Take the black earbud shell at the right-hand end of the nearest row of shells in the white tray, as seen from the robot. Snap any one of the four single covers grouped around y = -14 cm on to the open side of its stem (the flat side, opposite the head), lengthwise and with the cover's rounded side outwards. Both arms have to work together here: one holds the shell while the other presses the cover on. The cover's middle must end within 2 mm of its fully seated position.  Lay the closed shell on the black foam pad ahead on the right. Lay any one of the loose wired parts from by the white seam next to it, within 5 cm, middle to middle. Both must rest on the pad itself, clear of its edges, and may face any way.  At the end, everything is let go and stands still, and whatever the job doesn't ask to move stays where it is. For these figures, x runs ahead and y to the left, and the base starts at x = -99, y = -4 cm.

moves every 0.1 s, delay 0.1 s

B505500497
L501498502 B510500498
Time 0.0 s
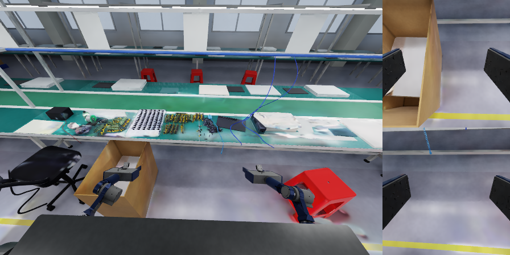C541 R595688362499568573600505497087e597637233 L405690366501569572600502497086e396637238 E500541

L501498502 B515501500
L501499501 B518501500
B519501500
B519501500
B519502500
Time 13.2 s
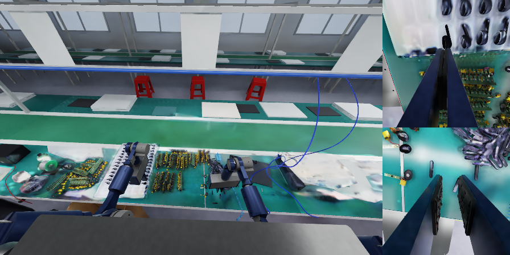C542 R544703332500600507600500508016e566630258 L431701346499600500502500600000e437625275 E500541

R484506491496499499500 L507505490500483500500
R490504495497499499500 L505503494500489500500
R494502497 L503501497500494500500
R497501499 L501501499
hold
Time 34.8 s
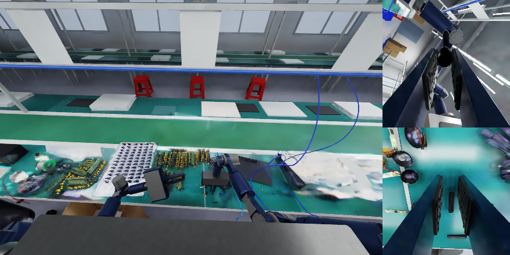C541 R536713340500600500600500497015e560619275 L493651329596474512472427562014e431631263 E500541

R500501501500501500491
hold
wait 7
R500500500
R500499500
R500496501501500500500
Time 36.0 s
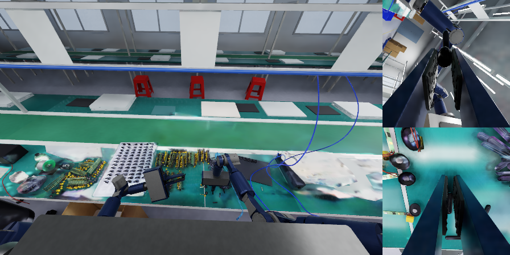C541 R537713341500600501600500496005e560620274 L493651329596474512472427562014e431631263 E500541

R500495501502500500500
R499495500505500500500
R500495499508500500500
R500496499507500500500
R500497499506500500500
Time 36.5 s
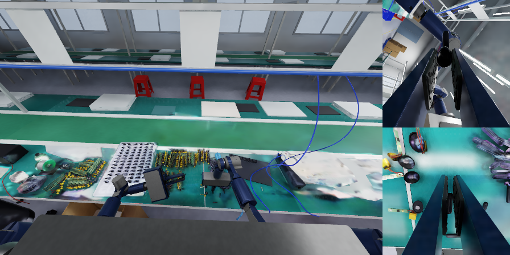C541 R537710341500600509600500496005e560623267 L493651329596474512472427562014e431631263 E500541

R500499499504500500500
hold
hold
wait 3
R500499500502500500500
R500498500504500500500
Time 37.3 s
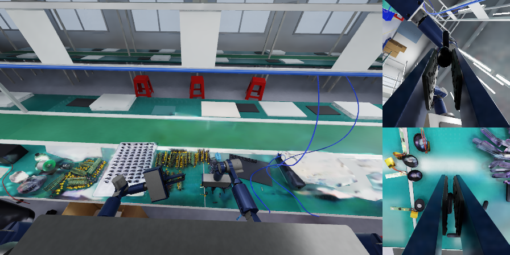C541 R536709341500599514600500496005e560626262 L493651329596474512472427562014e431631263 E500541

R500498500507500500500
R500496501510500500500
R500497500512500500500
R500497499513500500500
R500497498512500499500
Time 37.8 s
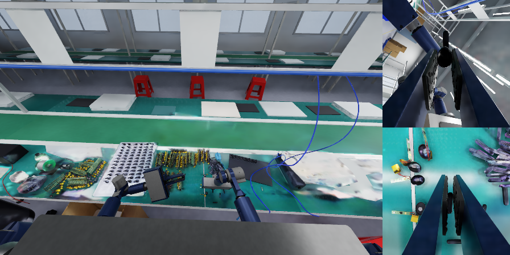C541 R536707342501595531600500496005e561630251 L493651329596474512472427562014e431631263 E500541

R500496499512500499500
R500496500512499500500
R500498499512499500500
R500497499513500500500
R499497499513500500500
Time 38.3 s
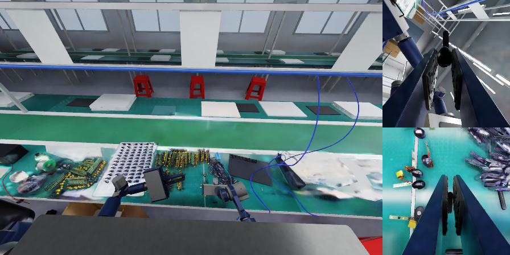C541 R537706342502585552600500496005e565633237 L493651329596474512472427562014e431631263 E500541

R500497498512500500500
R500496499512499500500
R499497499512499499500
R499497499511500499500
R499497499509500500500
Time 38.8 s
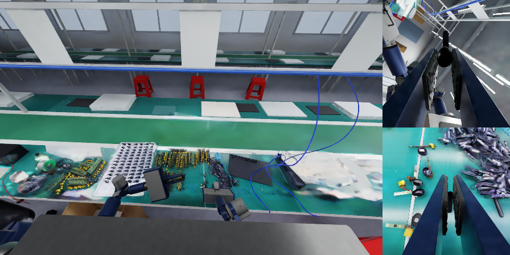C541 R537704342503571570600499496005e568634226 L493651329596474512472427562014e431631263 E500541

R499498499507499500500
R499498500505499500500
R499499499503500500500
R499498499
hold
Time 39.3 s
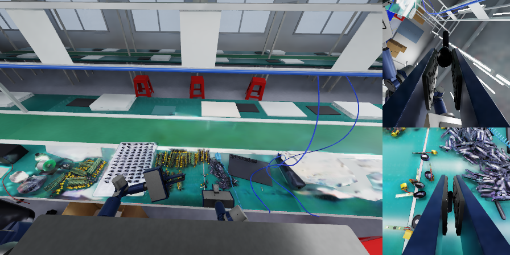C541 R537703342503564577600499496005e566633221 L493651329596474512472427562014e431631263 E500541

hold
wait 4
R500500500501500500500
hold
R500501500503500500500
R500502500505500500500
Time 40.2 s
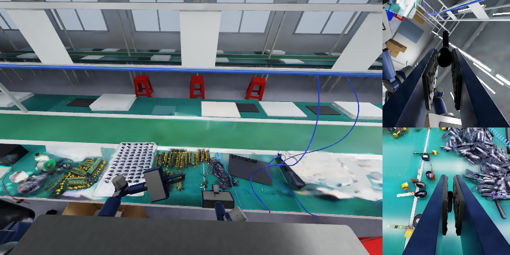C541 R537703342503562578600500496005e565632220 L493651329596474512472427562014e431631263 E500541

R499502499506500500500
R499501499506500500500
R499501499505499500500
R500501499505499499500
R500500499505500499500
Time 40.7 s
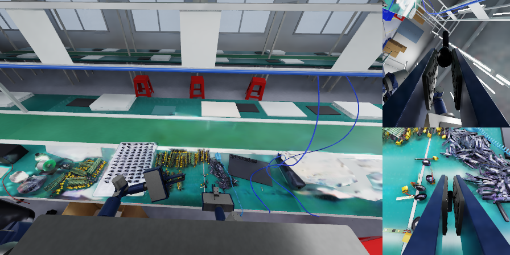C541 R537703342503554584600500496005e562630218 L493651329596474512472427562014e431631263 E500541

R499500499505499500500
R499500500505499500500
R499500500505499499500
R499499500506499499500
R499499500506499499500
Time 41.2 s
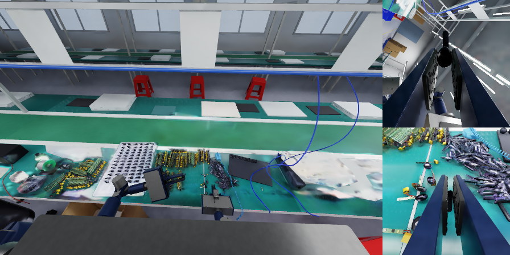C541 R536703341503546589600501496005e567632219 L493651329596474512472427562014e431631263 E500541

R499500500505499499500
R499500500505499500500
R499499500506500500500
R499499500506500499500
R498500500505499499500
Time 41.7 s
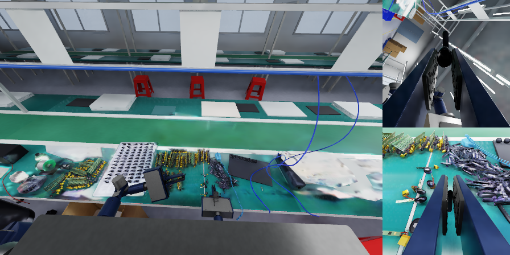C541 R536703341504537593600501496005e574635225 L493651329596474512472427562014e431631263 E500541

R499500500505499500500
R499500500505499500500
R498500500505499500500
R498499500505499500500
R498499500505500500500
